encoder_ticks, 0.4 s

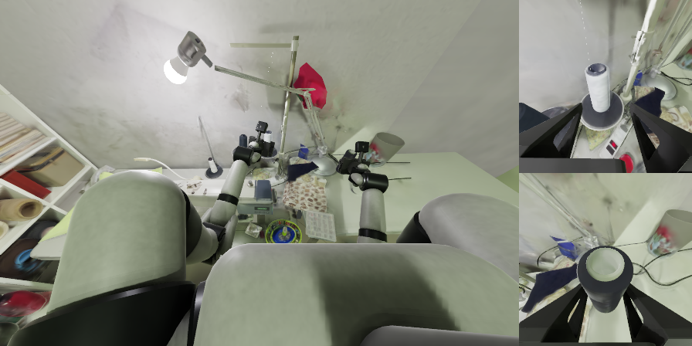R joints 13 7 20 -125 4 47 -11, 583 -349 236, 90 -14 -42, -16 -99 0, 50. L joints -6 2 -14 -106 -1 42 -14, 672 32 275, 82 -42 -38, -45 -89 -1, 77. Torso joints 701. Base. Camera 64 62 695, 70 0 -72, 0 -100 0
2196,2126,2279,626,2088,2577,1923,50,1981,2076,1892,838,2041,2526,1887,77,701,0,0,2048

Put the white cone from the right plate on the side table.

2192,2127,2278,625,2088,2584,1923,7,1973,2071,1903,855,2041,2516,1888,76,701,0,0,2048
